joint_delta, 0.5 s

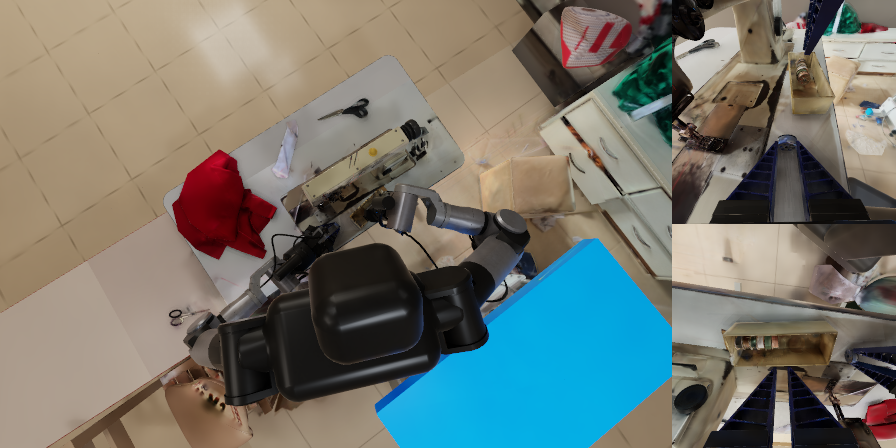R joints -30 -58 42 -133 -45 84 126, 287 -166 81, 15 9 -98, -51 86 0, 16. L joints -5 40 -56 -107 14 9 87, 251 -29 19, 45 -78 -44, -86 -51 0, 26. Camera 145 2 1131, 10 -3 -99, -22 -98 1

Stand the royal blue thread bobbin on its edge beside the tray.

R500500500500500500500501 L502505502488500507501515
